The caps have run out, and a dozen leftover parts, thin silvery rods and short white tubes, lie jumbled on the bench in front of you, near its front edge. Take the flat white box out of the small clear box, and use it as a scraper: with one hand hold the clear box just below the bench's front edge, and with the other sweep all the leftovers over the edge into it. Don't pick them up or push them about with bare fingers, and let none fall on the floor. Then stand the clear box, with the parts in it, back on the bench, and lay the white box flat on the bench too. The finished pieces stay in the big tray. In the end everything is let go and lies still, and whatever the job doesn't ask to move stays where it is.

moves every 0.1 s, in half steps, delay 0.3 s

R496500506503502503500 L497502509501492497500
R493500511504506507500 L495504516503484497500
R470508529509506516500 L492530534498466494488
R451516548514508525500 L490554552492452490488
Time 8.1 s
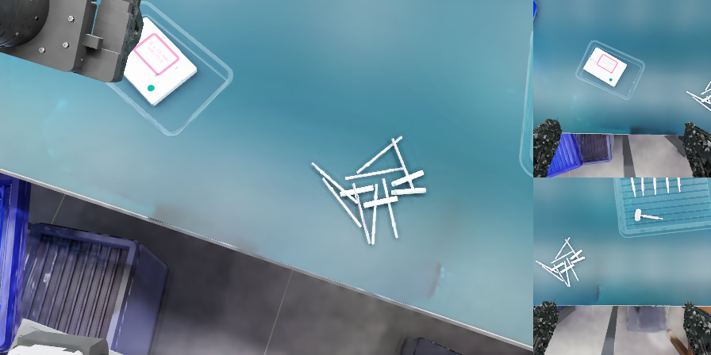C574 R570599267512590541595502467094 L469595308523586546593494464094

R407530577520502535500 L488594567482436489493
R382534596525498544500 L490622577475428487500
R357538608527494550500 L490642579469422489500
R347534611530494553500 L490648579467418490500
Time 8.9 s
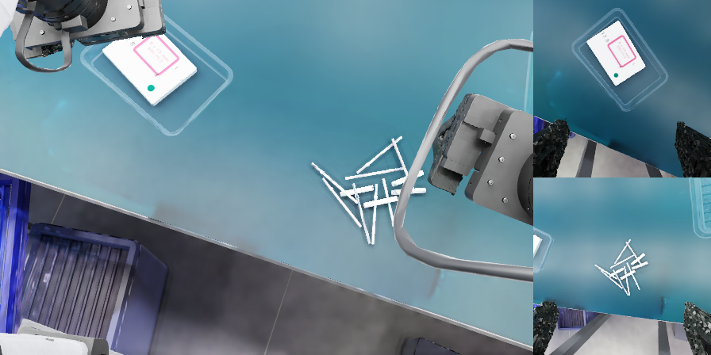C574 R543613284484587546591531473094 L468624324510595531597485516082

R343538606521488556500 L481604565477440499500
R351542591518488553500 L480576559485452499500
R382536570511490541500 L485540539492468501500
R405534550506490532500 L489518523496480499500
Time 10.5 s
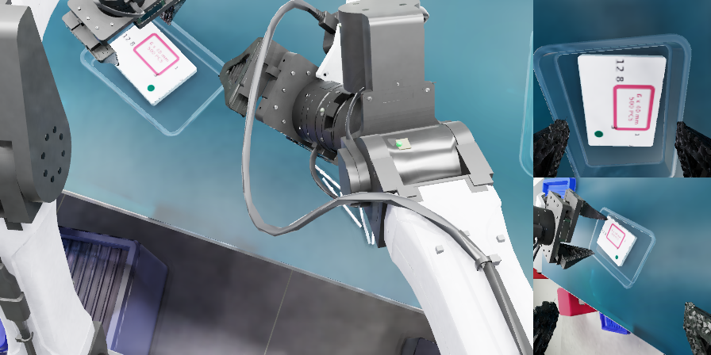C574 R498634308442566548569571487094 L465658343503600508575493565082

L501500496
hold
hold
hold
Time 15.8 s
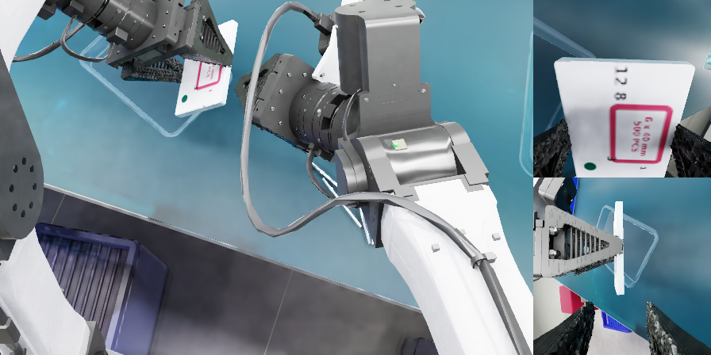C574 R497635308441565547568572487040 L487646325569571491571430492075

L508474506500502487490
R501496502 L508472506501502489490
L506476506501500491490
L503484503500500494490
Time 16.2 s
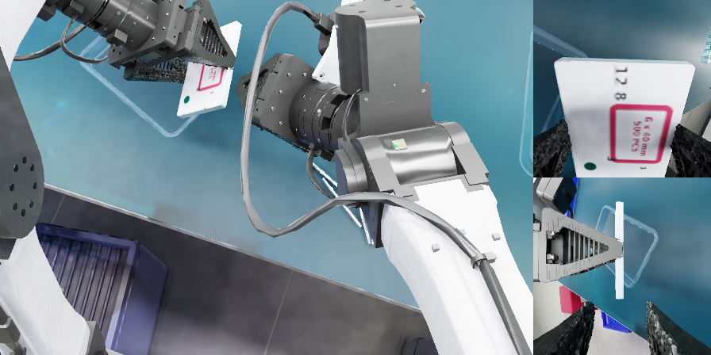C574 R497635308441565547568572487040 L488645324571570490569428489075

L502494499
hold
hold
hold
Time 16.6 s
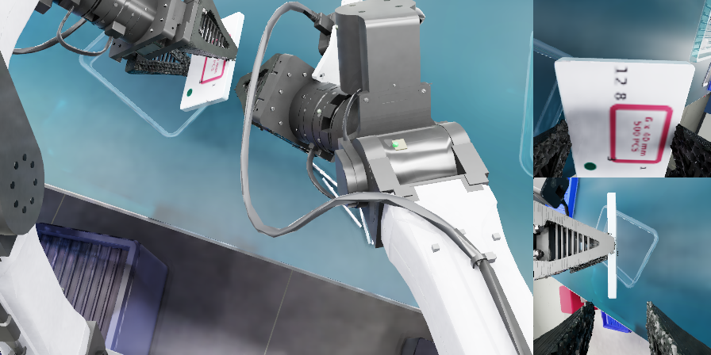C574 R497635308441565547568572487040 L489642325574567490566425488075

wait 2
R492494513503504501500
R485492524504506501500
R467506534507506502500
R453522543505504503500
R449546538499504503500
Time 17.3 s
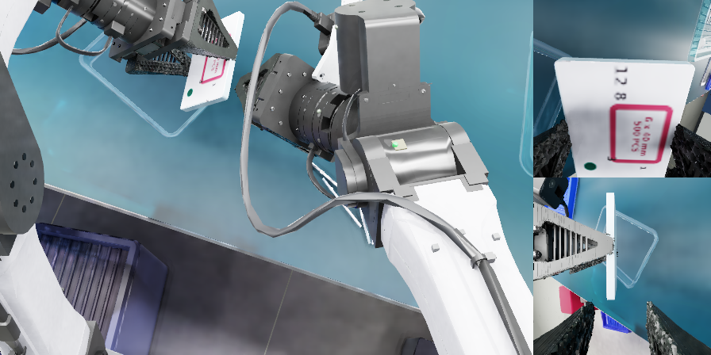C574 R497635308441565548569572488040 L489642325574566490565425488075

R452556535494504502500
R466536526
R476514523499504503500
R487496519
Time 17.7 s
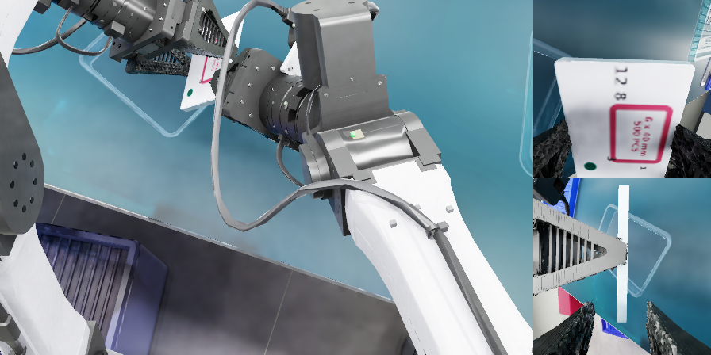C574 R490640312440565547569571489040 L489642325574566490565425488075

R492492515
R497500509
R498506507
R497506505
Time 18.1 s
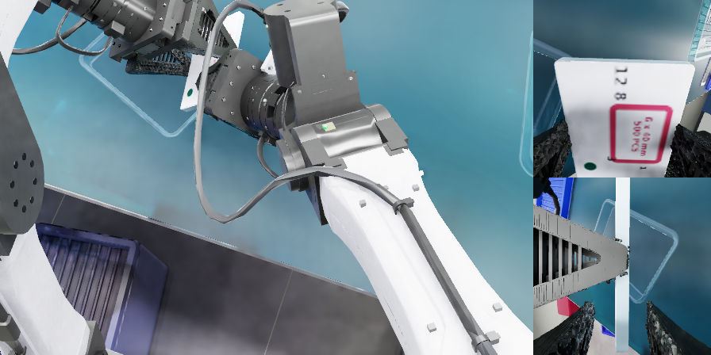C574 R486643314440566546569571488040 L489642325574566490565425488075

R497506505
R497504505
R497502503
hold
hold
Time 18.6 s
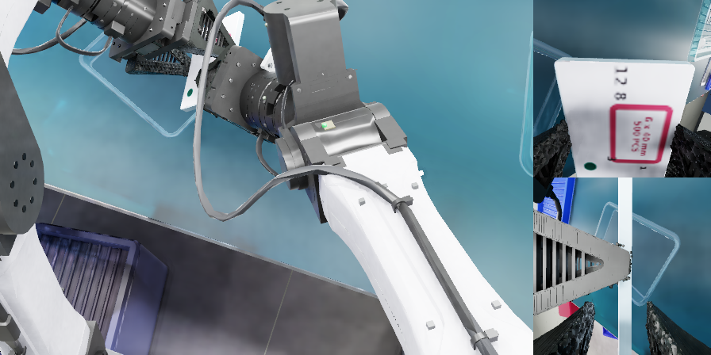C574 R486643315441565547569572487040 L489642325574566490565425488075

hold
hold
hold
hold
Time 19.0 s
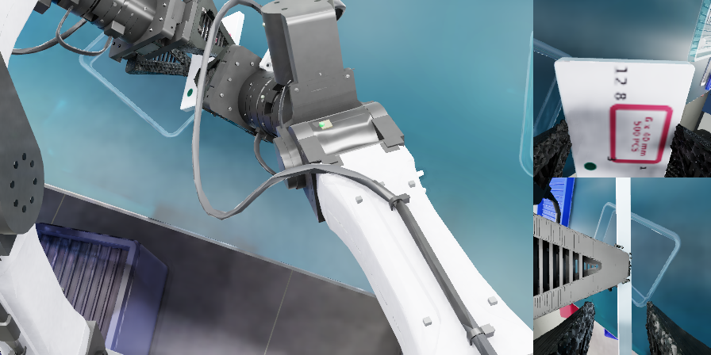C574 R486643315441565547568572487040 L489642325574566490565425488075

R500502500500500500460
R500502500500500500460
R500502500500500500482
R498496501503498501494
R498496501503498501494
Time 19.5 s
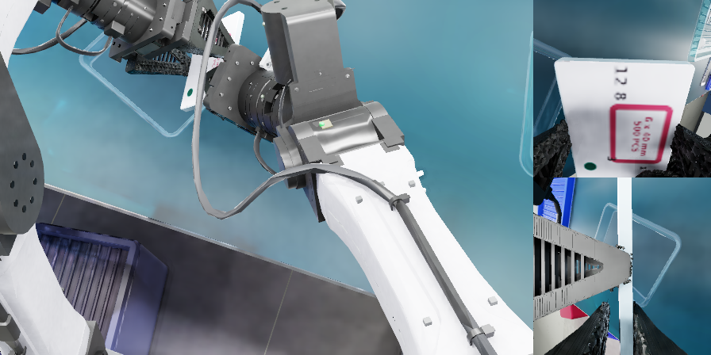C574 R486643315441566547569571486013 L489642325574566490565425488075

R498496501503498501494
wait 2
L495494491497502499515
L490490482494504500515
L477478487496504501512
R501502496 L464466493498506501500
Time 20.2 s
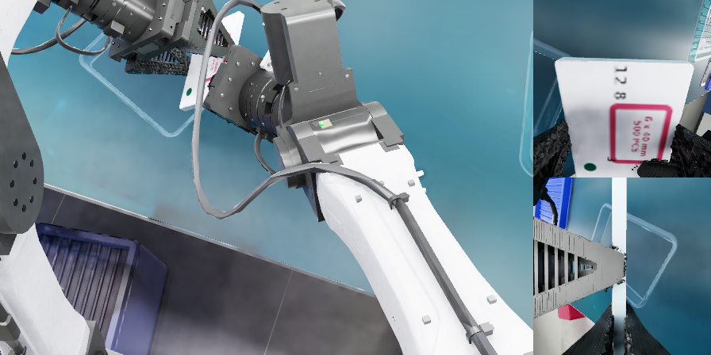C574 R486643315442566547569571486007 L488642325574566490565425489077

R503508489497496497494 L444476514513514508500
R503512484496492493494 L433496526527522517500
R522520472496482482494 L414532541538534525493
R541530459496470474494 L398554555545542534493
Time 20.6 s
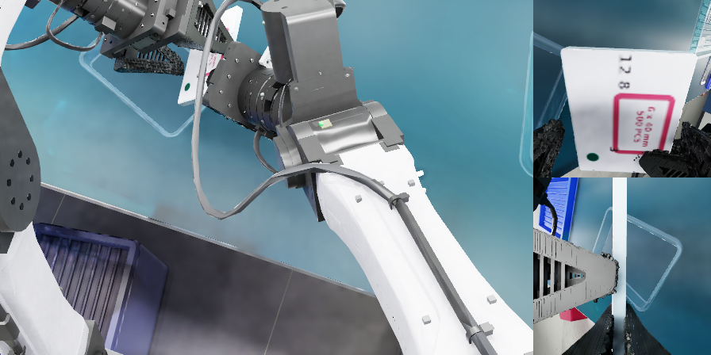C574 R486643316441564549568572488007 L486639326574567490566426487090

R581534446498460461494 L383566572553546539471
R618530442501452451494 L374570584560548541474
R649520442505450444494 L378566582559546539462
R660504441510444440494 L383562581557542538474
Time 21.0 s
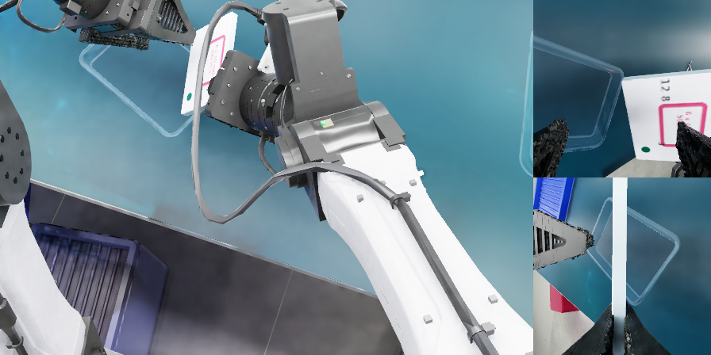C574 R486644314440566545572569494007 L476643332567574493570435470083

R657492440512440439494 L410548559541532529480
R656490438513438439494 L433536541528522520493
R658496437511440437494 L461520523516516511500
R660500435508440434494 L477510514511510507500
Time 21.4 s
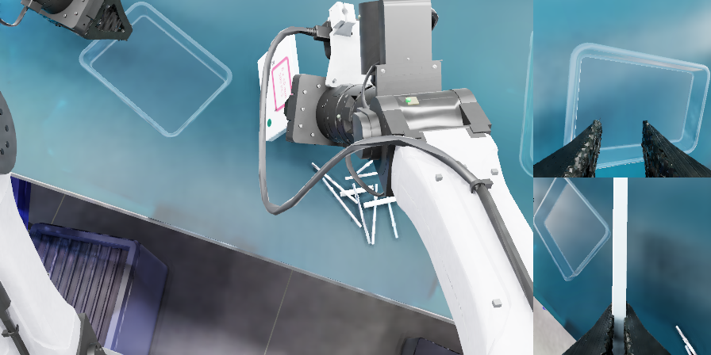C574 R511650310451580536587547514007 L457656342551586504571461442031

R651502435507448439494 L486504509508508504500
R644500438504452442494 L489502506505506503500
R615498439500466456494 L489502504503504503500
R592500440495476466494 L491502503
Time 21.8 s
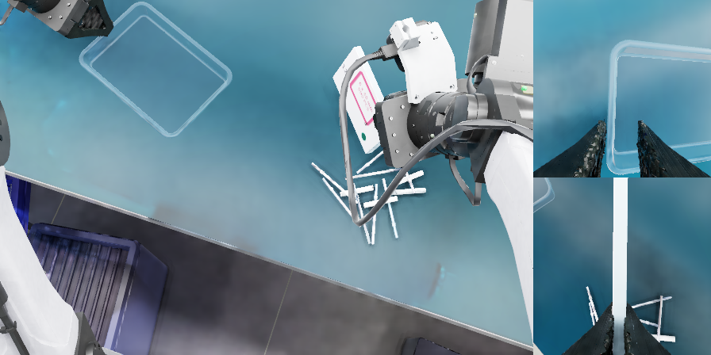C574 R538651306467588533590519539007 L451660345546588507570469435027

R554498446493484479494 L491502503
R528498451490490489494 L493500504
R510498454487496494494 L497500503
R502498455487498498494 L499498503
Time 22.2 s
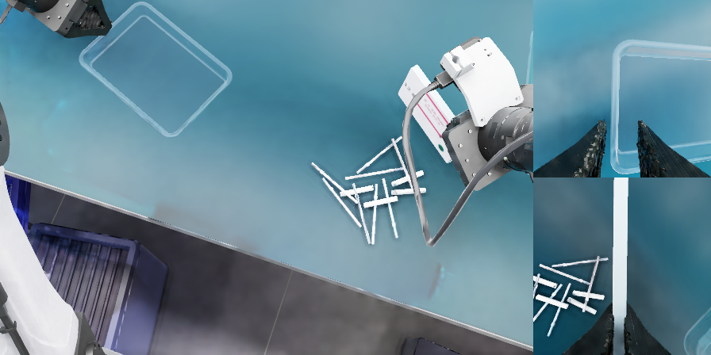C574 R557652303481592535585498552007 L451660345545589508569470434027

R502498455487500498494 L501496502
R500498456487502500494 L501496502
R501498458487502500494 L501496502
R499500460487502500494
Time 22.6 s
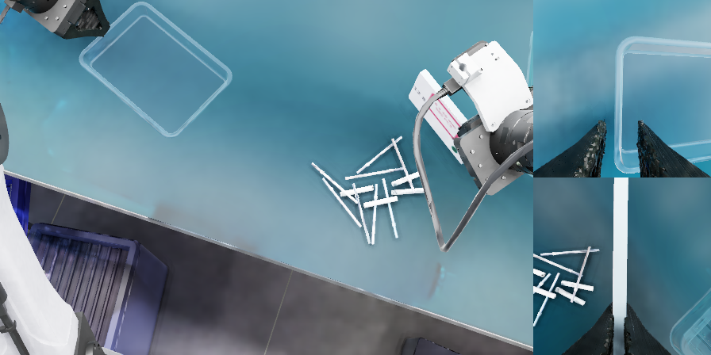C574 R560652303483592535583495555007 L450660345545589507569471433027

R498508467488502502494
R496512474488502502494
R497510484492500503494
R498504494
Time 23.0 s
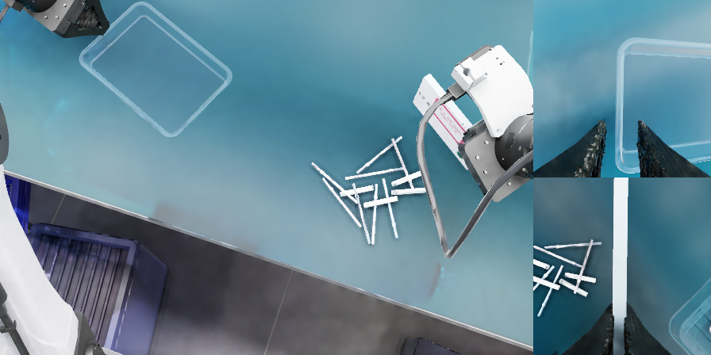C574 R560650300484593534583494555007 L450660346545589508569471433027

hold
hold
hold
hold
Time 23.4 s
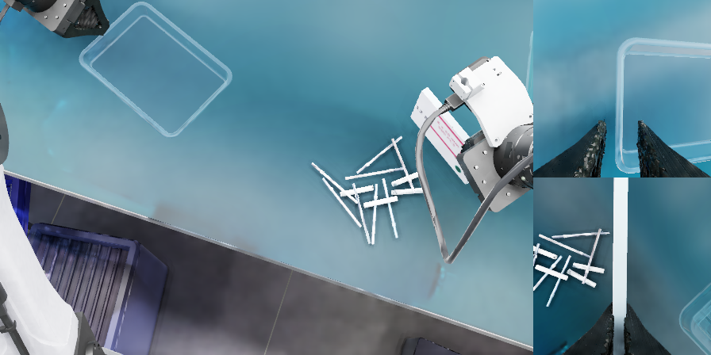C574 R560651297483594530583497555007 L450660346545589508569471433027

L500502506503500501500
L498506513504498501500
L501518515
L504530513
L512544504
L520556496
L520554485491498499500
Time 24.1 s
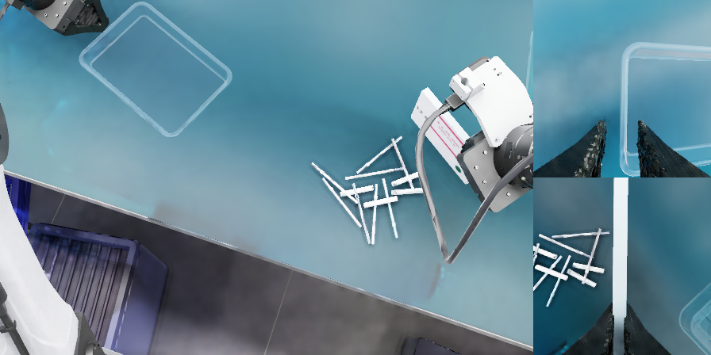C574 R560651297483594530583497555007 L450660347544589510569473433027

L520546483489498497500
L518534486491498497500
L516528484491498499500
L514526485491498499500
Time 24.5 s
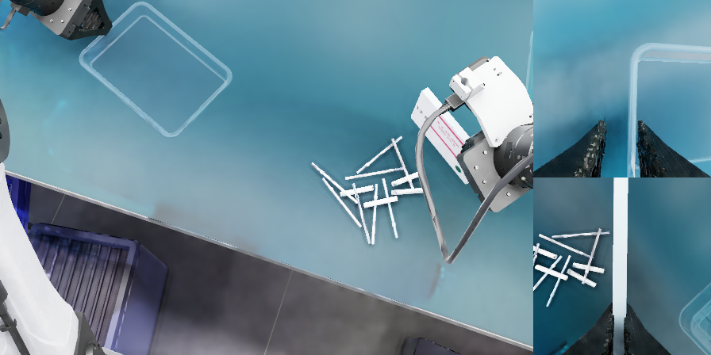C574 R560651297483594530583497555007 L450664348544589511569474433027

L513526483491500499500
L513524483491500499500
L513524483491500499500
L512522485491500499500
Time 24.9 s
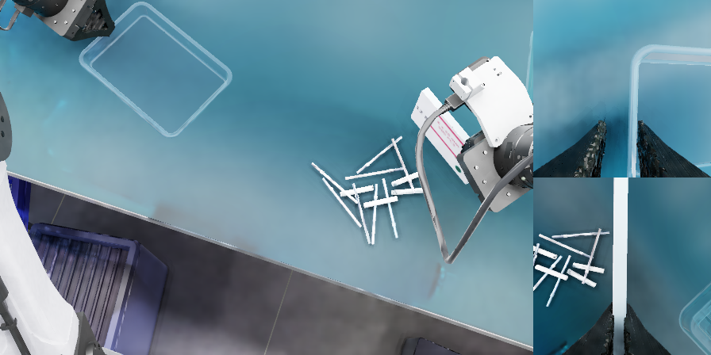C574 R560651297483594530583497555007 L450665348544589511569474433027

L507516489493498498500
L503508495
hold
hold
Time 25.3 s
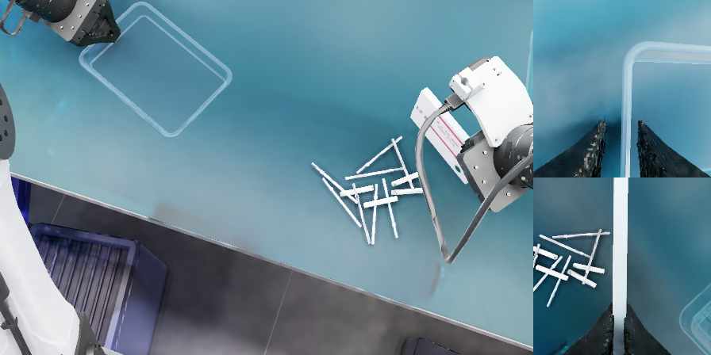C574 R560651297483594530583497555007 L452667347545589509569473433027

hold
L499500498500500500474
L499500498500500500474
L499498498500500500491
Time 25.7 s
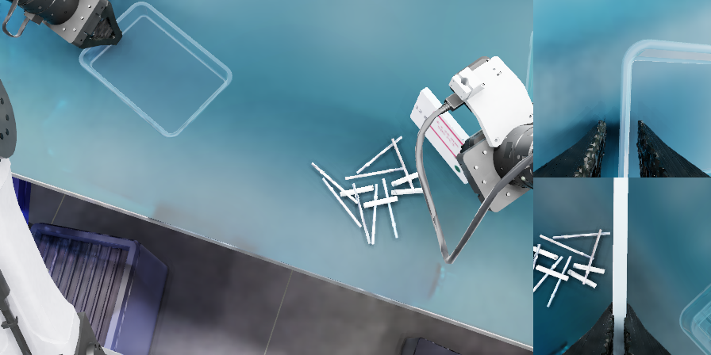C574 R560651297483594530583498555007 L452668347545589509569471434026

hold
hold
hold
L499488492497502499497
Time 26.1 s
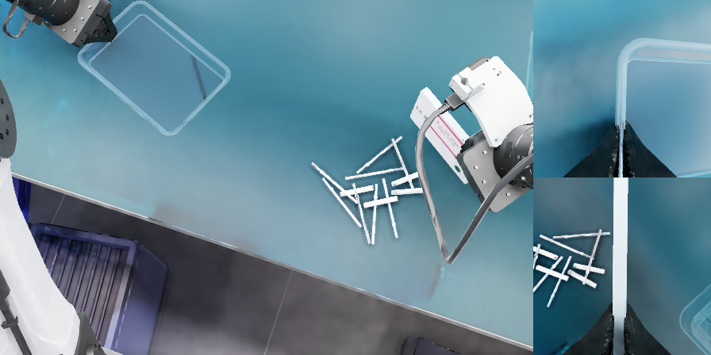C574 R560651297483594530583498555007 L452668347545589508570471434004

L501480485496502499497
L500464494498500501497
L497448503503500501497
L500446500507494502497
L503444497513490502497
L517446456513482502497
L531446422515476501497
R504502511504502499494 L550448378513470500497
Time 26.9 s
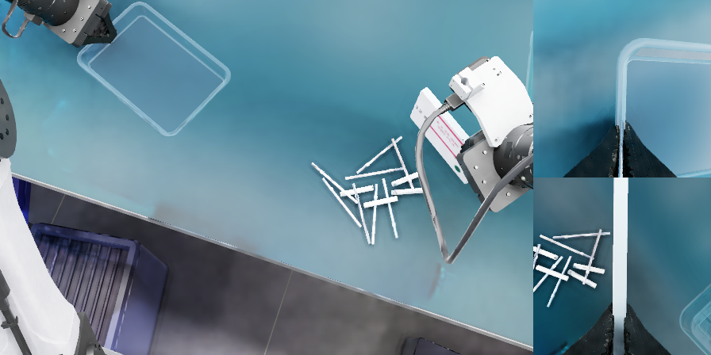C574 R560651297483594530583498555007 L452668346545589507570470435004

R507506521508502497494 L563452359511466501497
R507526521508502497494 L569460340507460502497
R505546515 L570468336503456503497
R497562499498500501494 L562478330500446506497
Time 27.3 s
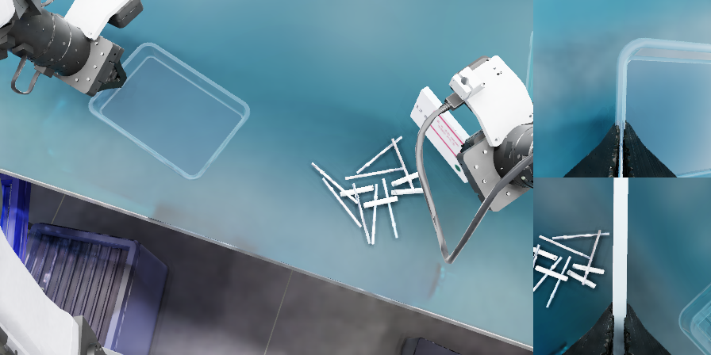C574 R560651298483594531583497555007 L459666325544590509577468444004

R494568489494500502494 L554484326497438509497
R495546491 L549484349507428508497
R496528495498502501494 L547482369515418506497
R491514490 L584476390517444488497
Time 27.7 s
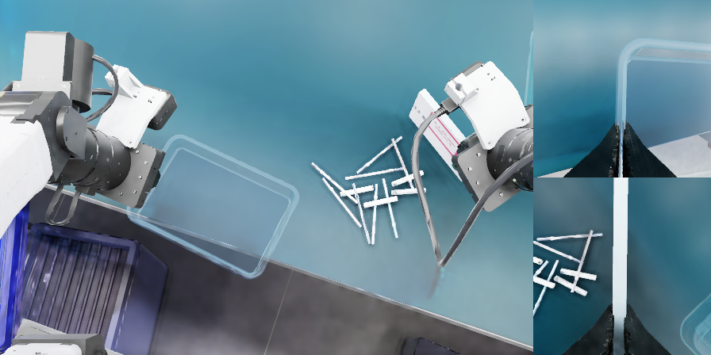C574 R561657299484593532583496555007 L472664292539591513586469458004

R483514480 L619474402517468473497
R472514461 L622504424514486472497
R464514442494504500494 L608534452510488473497
R454512431492504501494 L581556496508478474497
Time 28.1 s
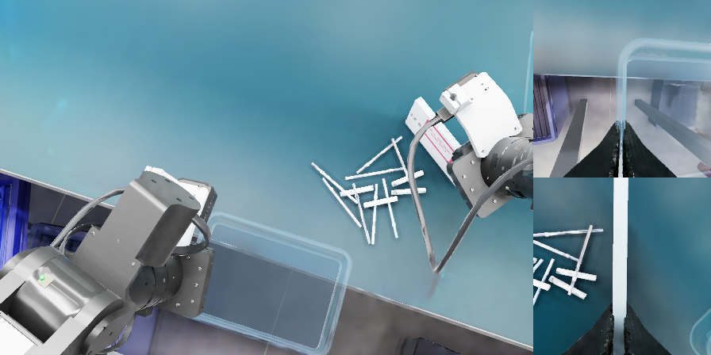C574 R561660299483593532583496555007 L488661267537590524590472466004

R449512422488504502494 L575560515511482469497
R448512420486506502494 L547562520511486477497
R452514417486506502494 L520566517509492489497
R452514417484506501494 L526534521509498489497
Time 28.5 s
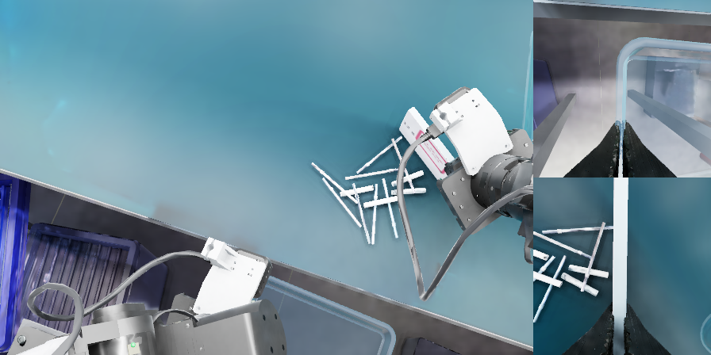C574 R557661295484592536583492555007 L498673253537590521588473462004

R453514414484506501494 L538508527510504484497
R455514414484506501494 L557484546510504480497
R456514411484506501494 L552482556509500482497
R460514416484506501494 L542482549508500487497
